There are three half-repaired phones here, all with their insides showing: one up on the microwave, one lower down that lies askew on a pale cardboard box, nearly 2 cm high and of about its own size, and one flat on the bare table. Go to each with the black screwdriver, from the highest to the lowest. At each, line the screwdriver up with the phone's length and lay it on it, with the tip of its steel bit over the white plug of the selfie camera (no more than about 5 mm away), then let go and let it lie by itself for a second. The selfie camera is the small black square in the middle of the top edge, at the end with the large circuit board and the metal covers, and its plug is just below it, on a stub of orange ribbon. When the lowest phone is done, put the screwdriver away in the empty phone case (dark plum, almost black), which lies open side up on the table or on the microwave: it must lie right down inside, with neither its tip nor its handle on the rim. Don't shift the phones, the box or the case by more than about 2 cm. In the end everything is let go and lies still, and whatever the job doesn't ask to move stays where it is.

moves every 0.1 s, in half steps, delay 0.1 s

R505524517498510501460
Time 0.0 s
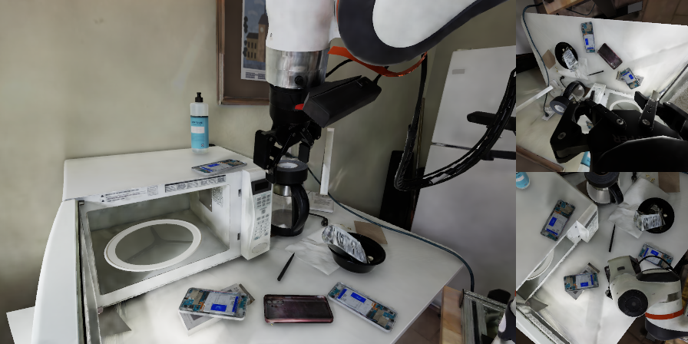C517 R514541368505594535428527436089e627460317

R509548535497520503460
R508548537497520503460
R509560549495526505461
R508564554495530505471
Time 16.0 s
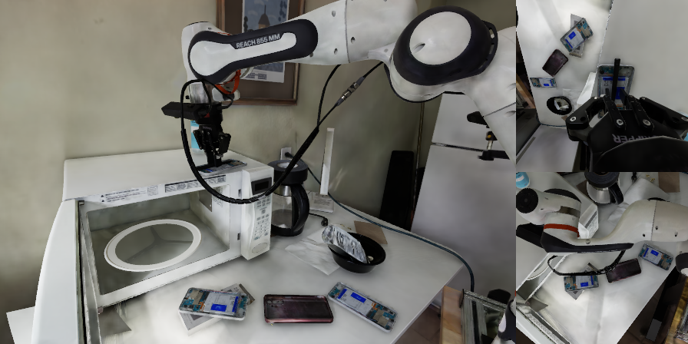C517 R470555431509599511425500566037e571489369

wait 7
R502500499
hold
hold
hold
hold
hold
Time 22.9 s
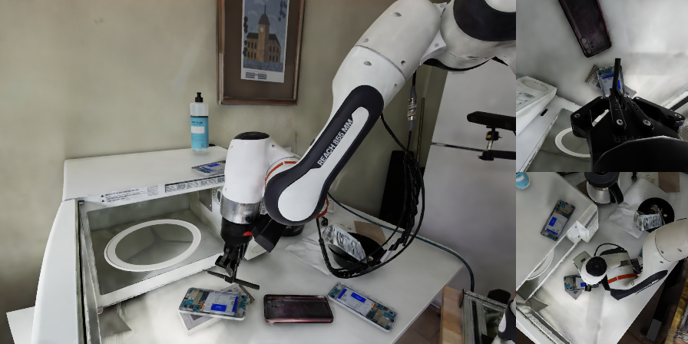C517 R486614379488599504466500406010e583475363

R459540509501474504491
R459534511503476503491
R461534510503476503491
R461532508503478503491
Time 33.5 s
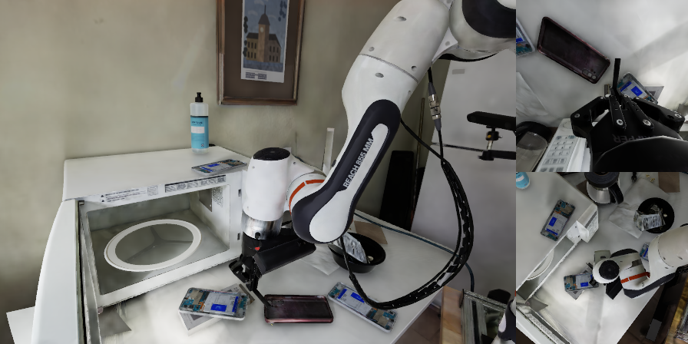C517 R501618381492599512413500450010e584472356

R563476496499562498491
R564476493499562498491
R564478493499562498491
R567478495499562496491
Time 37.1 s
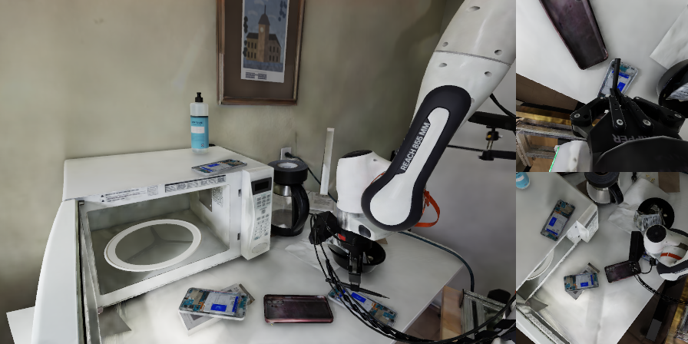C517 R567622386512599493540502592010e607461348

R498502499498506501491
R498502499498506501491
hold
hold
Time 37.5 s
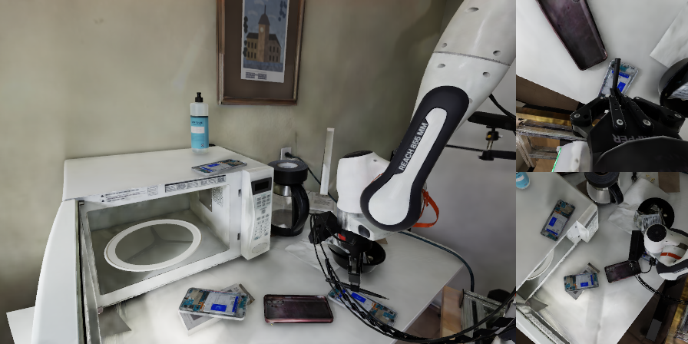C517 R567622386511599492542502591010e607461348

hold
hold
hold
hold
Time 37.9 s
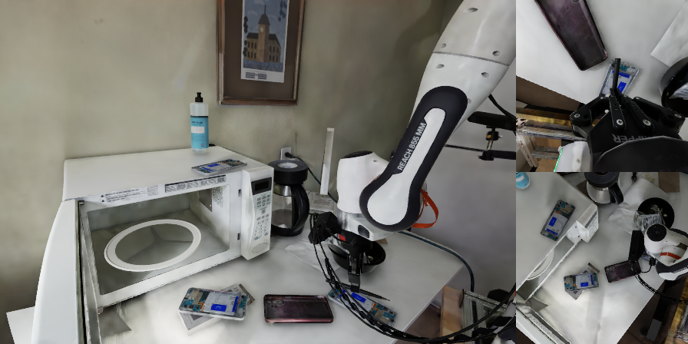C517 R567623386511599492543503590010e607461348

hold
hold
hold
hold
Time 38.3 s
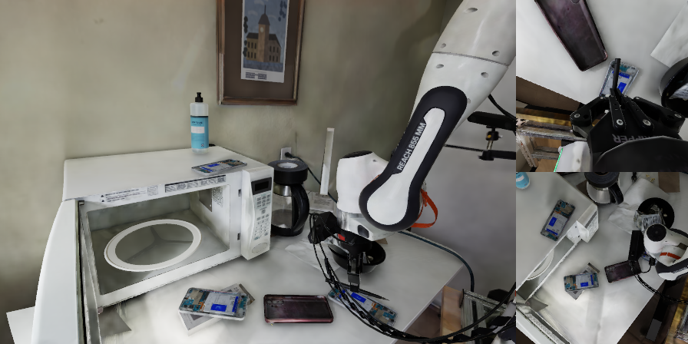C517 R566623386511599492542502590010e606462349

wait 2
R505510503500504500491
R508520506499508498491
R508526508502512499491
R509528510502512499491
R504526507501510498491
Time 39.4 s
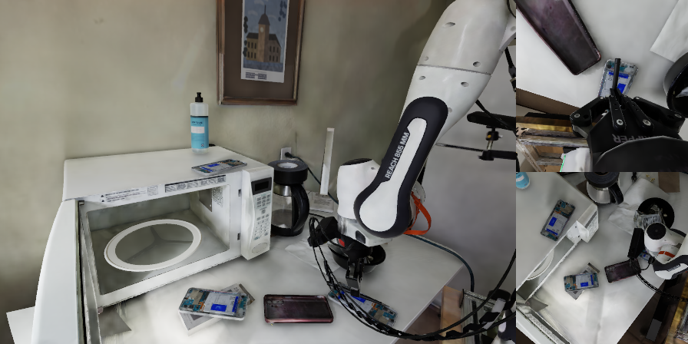C517 R568628388511599490554502584010e600464351

R502512506503530497491
R502510506503536497491
R497504505503528497491
R497502503502514499491
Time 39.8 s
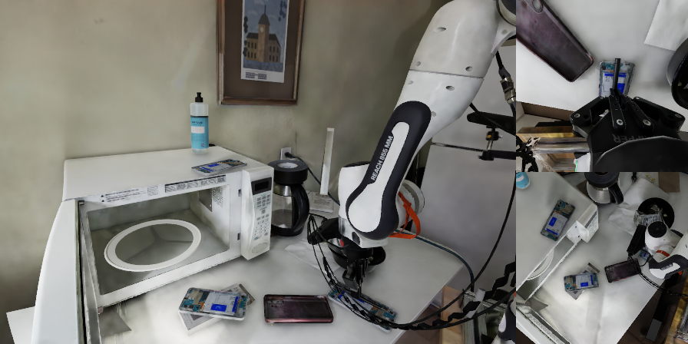C517 R569630388510599489567501574010e596465350

hold
hold
R501498504
R501496502
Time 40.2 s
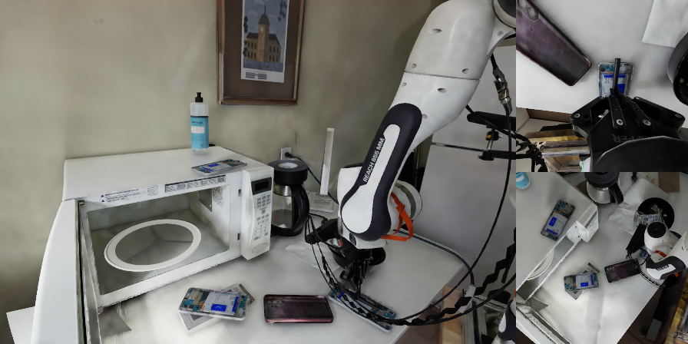C517 R569630388510599489569501572010e593465349

hold
hold
hold
hold
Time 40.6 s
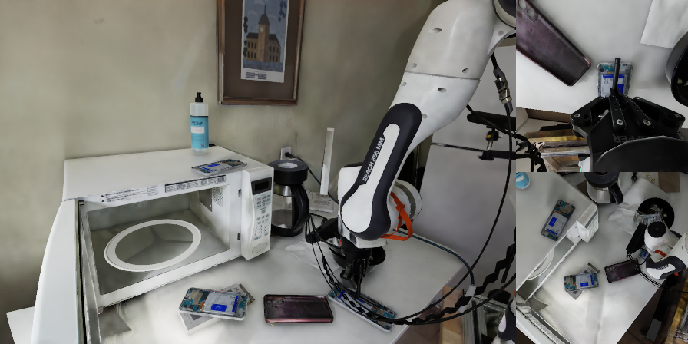C517 R569630388510599490569501573010e593465349

hold
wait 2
R499504498500498500491
R499510498
R499516498502496499491
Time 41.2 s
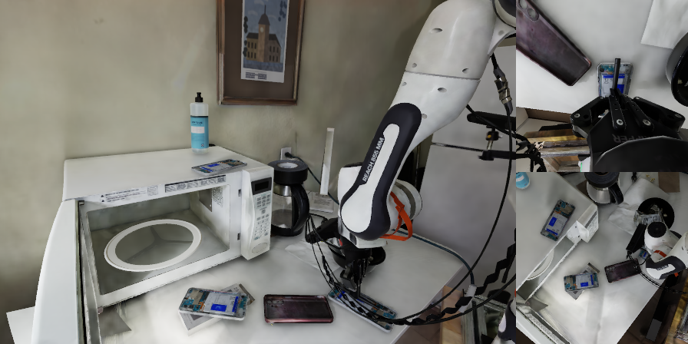C517 R568630388510599490569501573010e593465349

R499516498e467512492
R502516499e469512494
R503512503
R504510507
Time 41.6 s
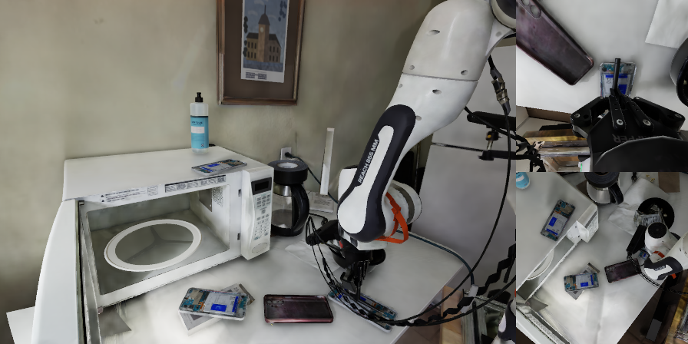C517 R568631387509599489568502574010e591466348

R503506510
R503506510
R500504508
R499504504
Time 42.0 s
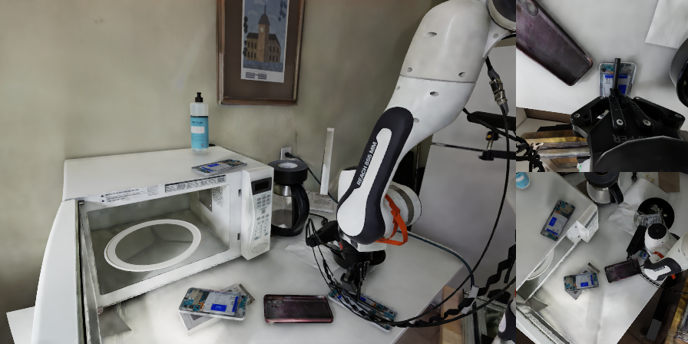C517 R569631388510599490567500574010e590466348

hold
hold
hold
hold
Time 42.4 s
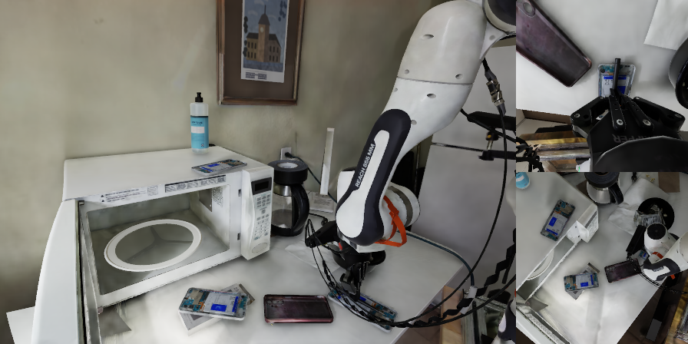C517 R569632388511599491567500574010e589467348

hold
hold
R499498498498500501527
R499498498498500501527
R499498498498500501525
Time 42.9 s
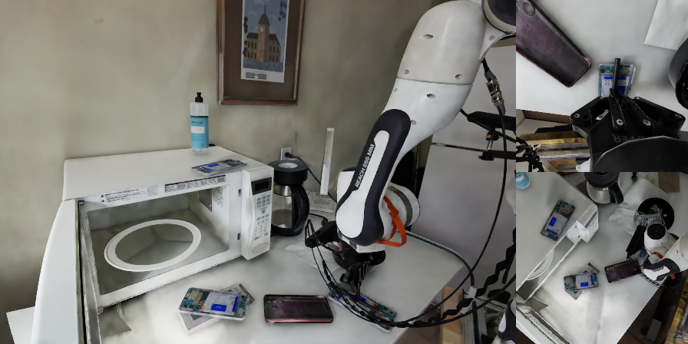C517 R569632388510599491567500574021e589467348

R499498498498500501516
R499498498498500501507
hold
hold
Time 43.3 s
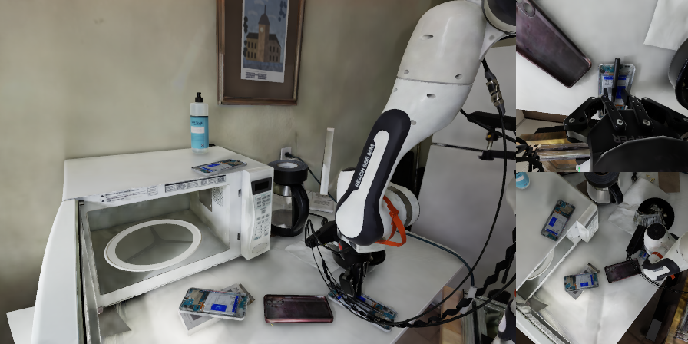C517 R568632388510599491567500574037e589467348

hold
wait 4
R499500498
R499502498
hold
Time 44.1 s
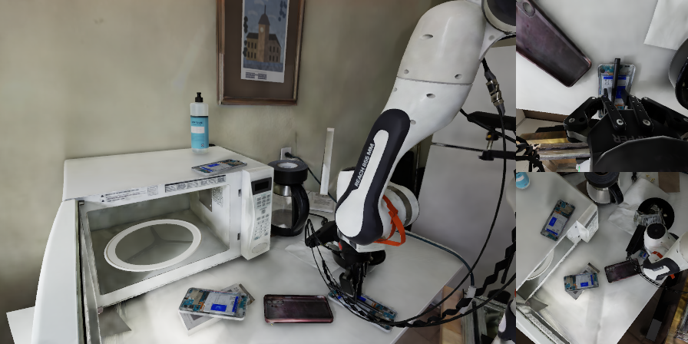C517 R569632388510599490567500574037e589467348

Re490502492
Re490502492
hold
hold
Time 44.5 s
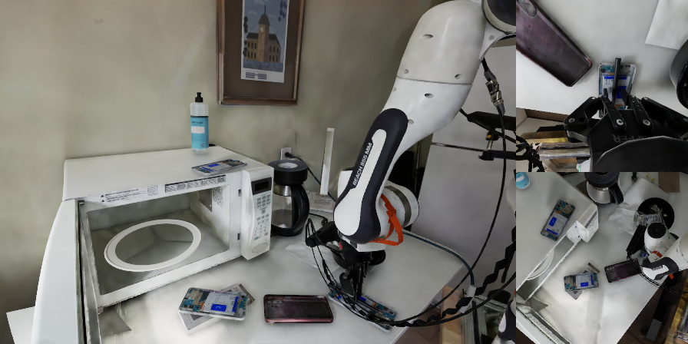C517 R568632388509599490567501574037e589467348

R502502501
R505504503
R505504503
R505504503
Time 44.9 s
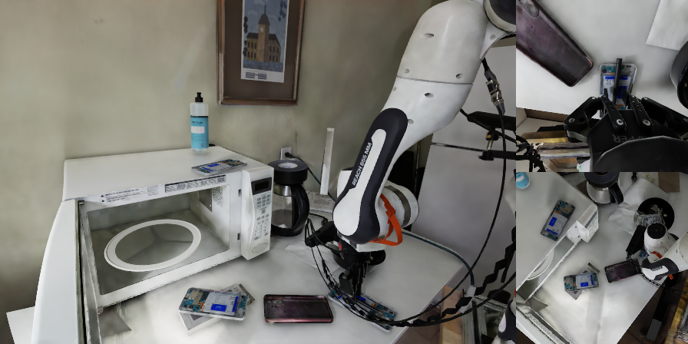C517 R568632388510599490567501574037e589467347

R503504503
hold
hold
hold
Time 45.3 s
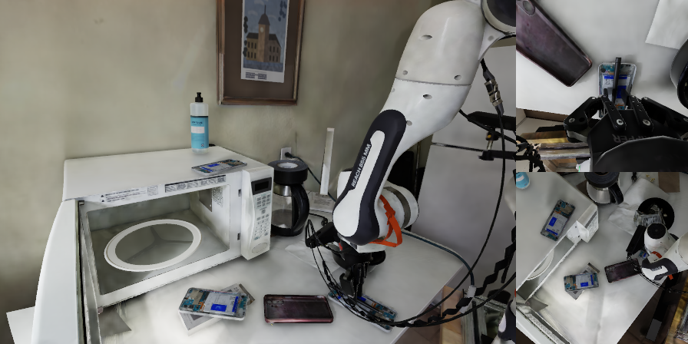C517 R569632388510599490567500574037e588467347

hold
hold
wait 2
R499500498500500500464
R499500498500500500464
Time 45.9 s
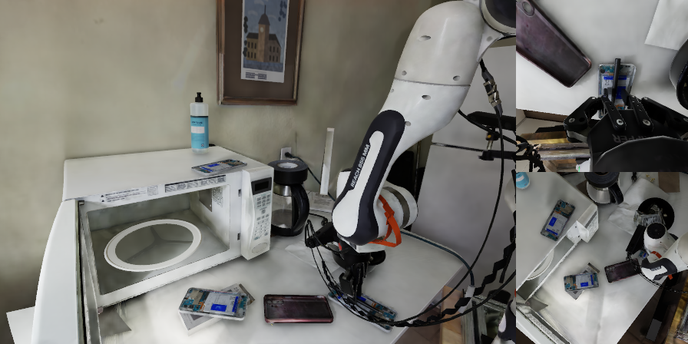C517 R569632388510599490567500574034e588467347

R499500498500500500467
R499500498500500500477
R499500498500500500487
R499500498500500500491
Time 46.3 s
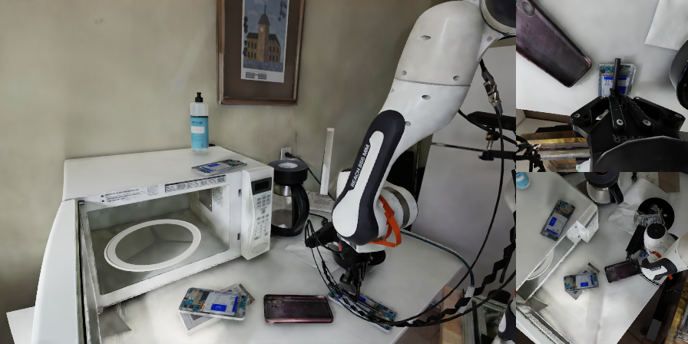C517 R568632388510599490567500574010e588467347

R499500498500500500491
R499500498500500500491
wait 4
R501480496500490500491
R502462491500478500491
R489440482500464500491
R475424469499456502491
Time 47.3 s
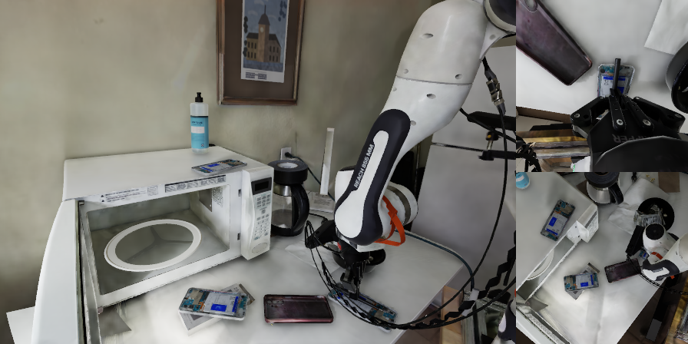C517 R569630390514599494558497581010e591466345

R449430456495454505491
R432440448493448506491e592474504
R418458447493444504491
R410474456494444502491
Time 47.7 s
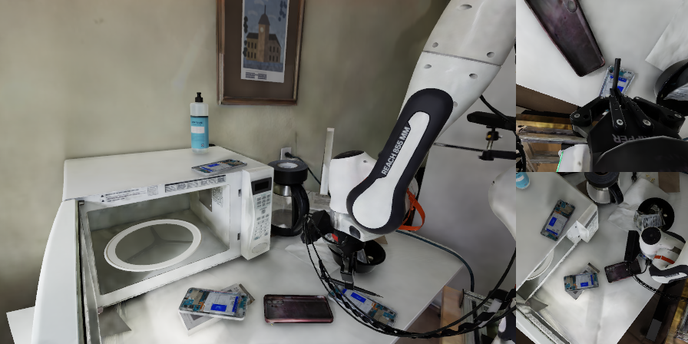C517 R560621385513599496537499593010e599462342

R410486474496444501491e445512442
R415496492499444498491
R418506503503442495491
R419514507507442494491
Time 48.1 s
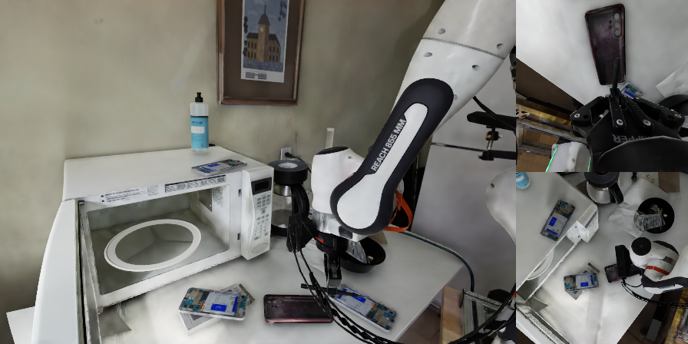C517 R546619379511599497509502600010e595463337

R448514514504460493491
R454518514502464493491
R457518516501466496491
R454518514499468498491
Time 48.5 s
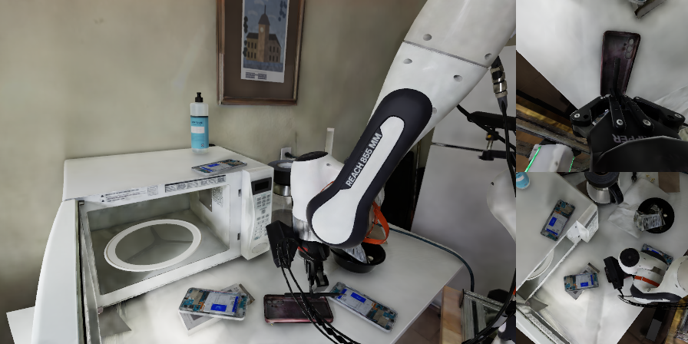C517 R537621378513599502488500599010e586467330

R466514513499476498491
R473516514499480498491
R478518512499482498491
R480520511499482498491
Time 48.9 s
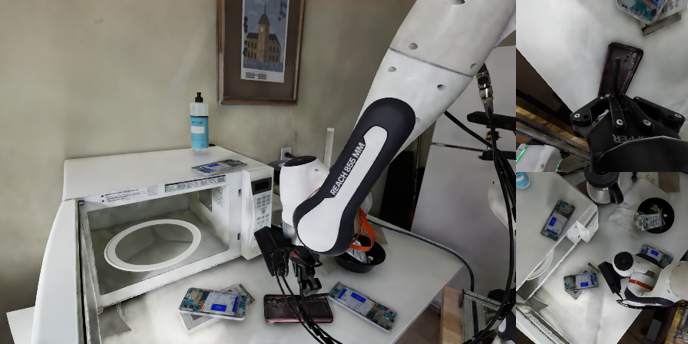C517 R532624378513599503476500597010e581469329

R481520513502484499491
R481518515502486499491
R481518515502486499491
R481518515502486501491
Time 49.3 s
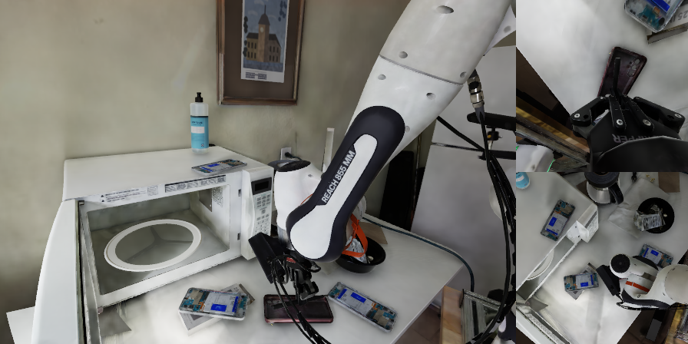C517 R530626378514599504469501595010e578471328

R481516515502488501491
R488512516502492501491
R490508517
R494504516
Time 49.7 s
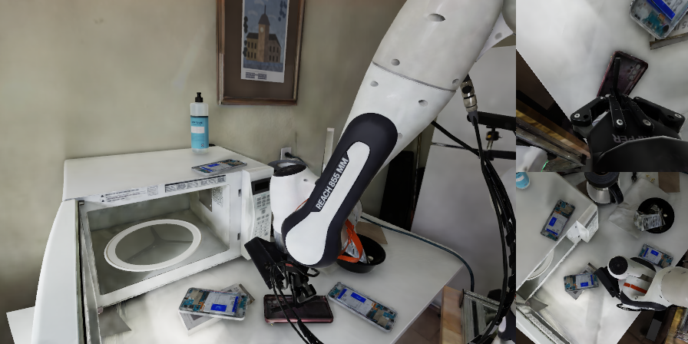C517 R529628378515599504465501594010e576473328

R494502516
R493502514
R495502514
R497502511
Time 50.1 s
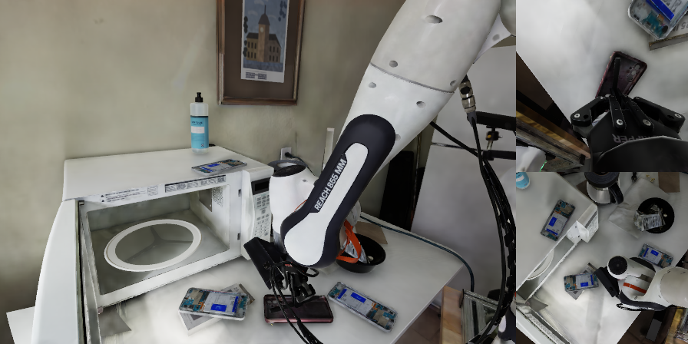C517 R528628379514599505464500593010e575473328

R498502507
R499502502
hold
hold
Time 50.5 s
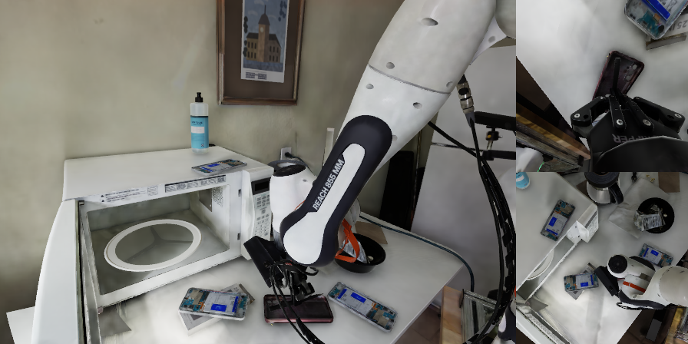C517 R528628380514599505464500593010e574473328

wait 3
R501508502
R499514504
R499520504
R500522506
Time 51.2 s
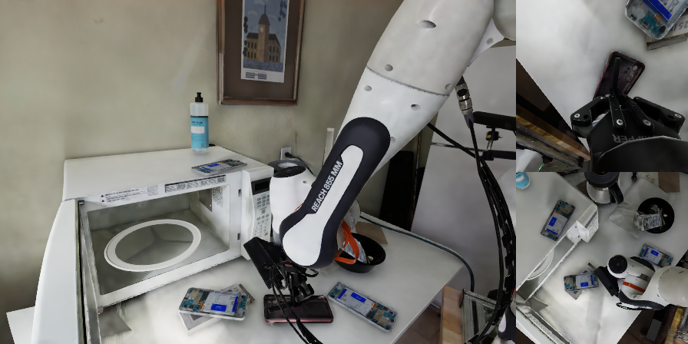C517 R528629380513599505464500593010e573474329

R500522506
R500522506
R500518506
R499512504
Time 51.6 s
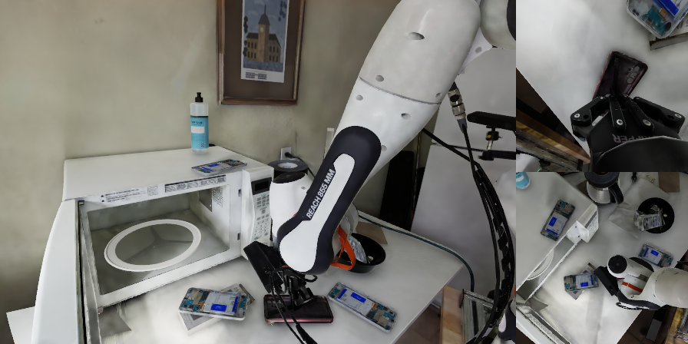C517 R528632381513599505464500593010e571476329

R499506504
hold
hold
hold
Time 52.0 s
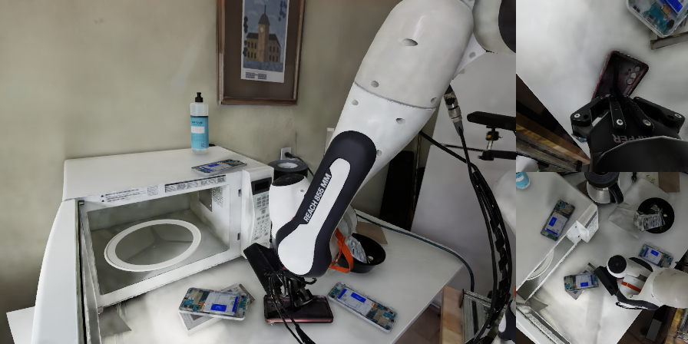C517 R528633381514599505464500593010e570477329

hold
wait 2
R500500500500498500515
R500500500500498500515
R500500500500500500515
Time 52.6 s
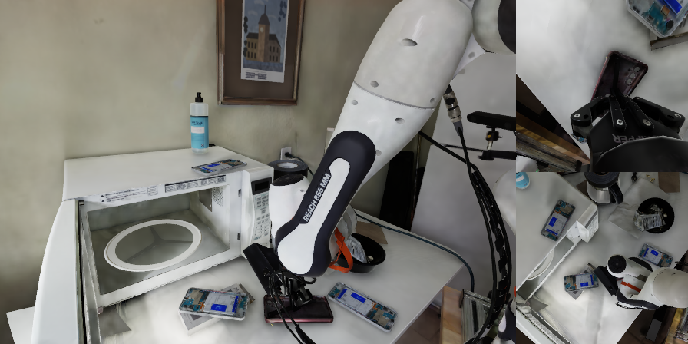C517 R528633381514599505464500593019e570477329

R500500500500500500505
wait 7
R500472500
R500444500
R501412498500500500526
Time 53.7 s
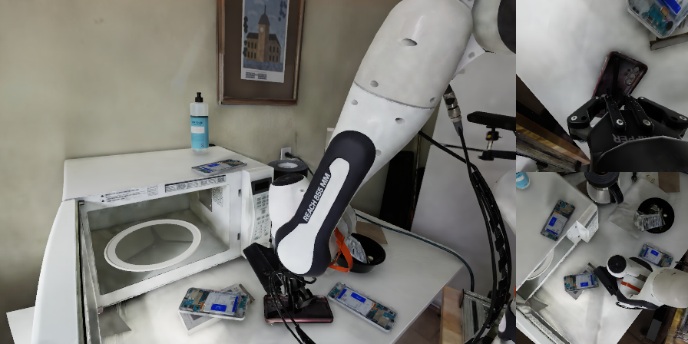C517 R527632382513599506463499593024e572475329

R506388490498502499526
R511384478494504500540
R518390473494504500534
R523410469491504498525
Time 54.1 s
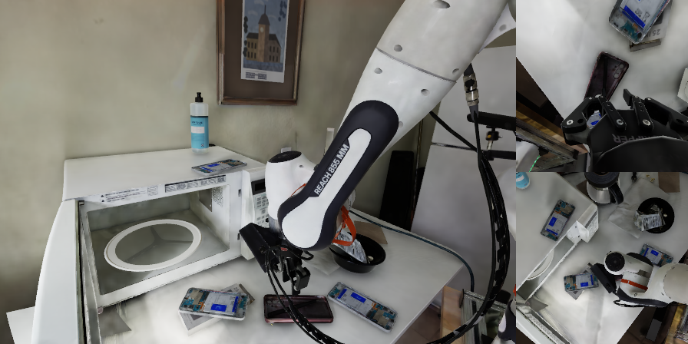C517 R525617385512599509462497592055e581469329

R527428468491504498516
R525456471493504498506
R524476473495504497500
R523490477495504497500
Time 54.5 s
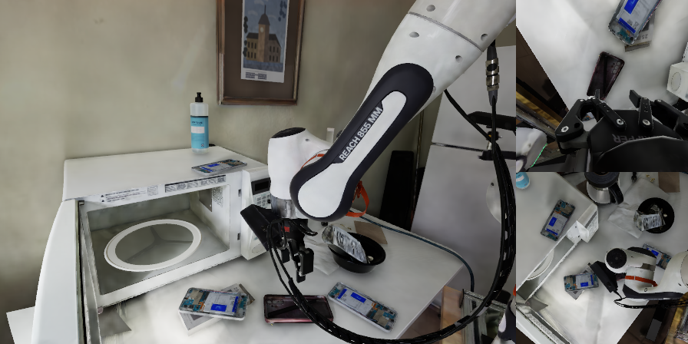C517 R525608383511599507462498592071e591464333

R522498482497504497500
R521498484498504494500
R519498487499504496500
R513496486
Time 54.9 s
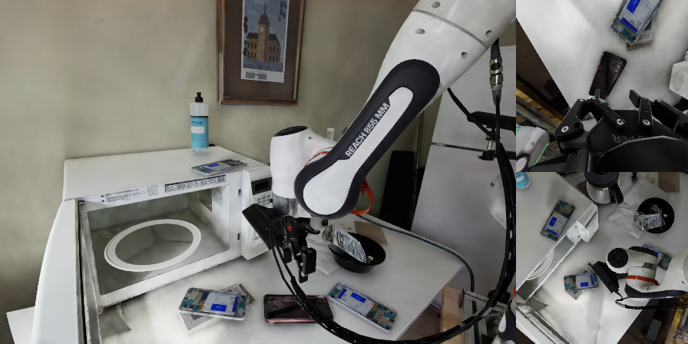C517 R527608382513599506462499593071e593463334

R508496490
R505496495
hold
hold
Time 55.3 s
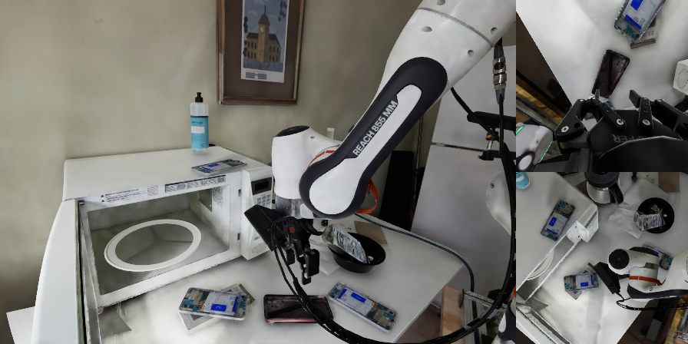C517 R528608381513599505464500593071e595463335

hold
hold
hold
hold
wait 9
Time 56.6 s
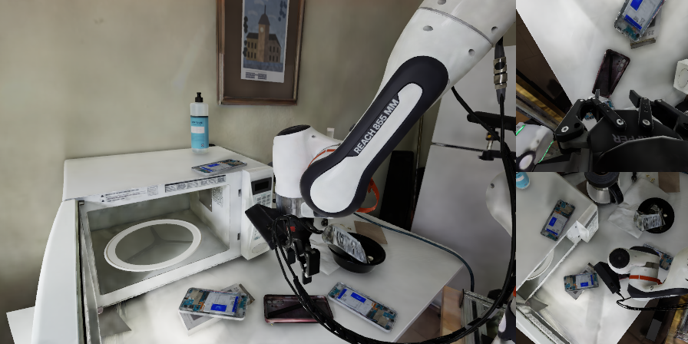C517 R528608381513599505464500593071e595463336

hold
hold
hold
hold
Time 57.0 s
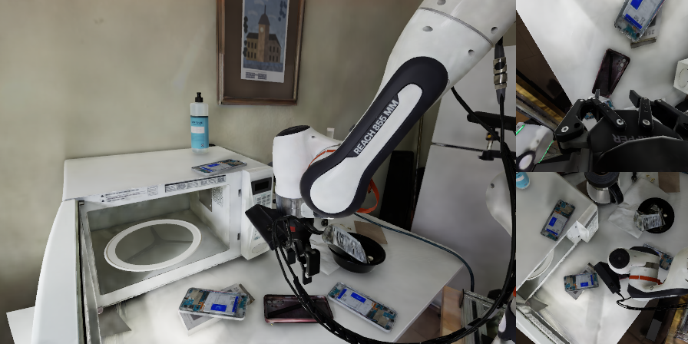C517 R528608381513599505464500593071e595463336

done
